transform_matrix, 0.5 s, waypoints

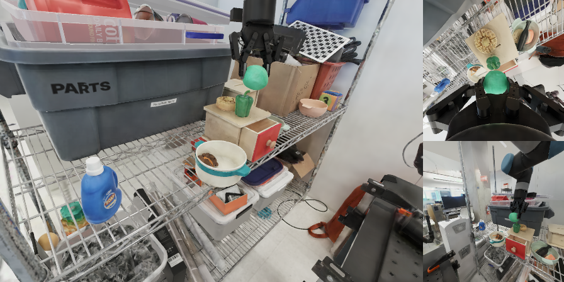R 683 -69 234, -24 12 -96, -47 -88 0, 49. Camera 358 372 345, 61 -60 -51, -66 -75 9
matrix: 0.851 -0.470 -0.237 0.683 -0.454 -0.883 0.121 -0.069 -0.266 0.005 -0.964 0.234; gripper: 0.049

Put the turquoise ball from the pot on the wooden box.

matrix: 0.786 -0.578 -0.219 0.691 -0.558 -0.816 0.150 -0.087 -0.266 0.004 -0.964 0.236; gripper: 0.008
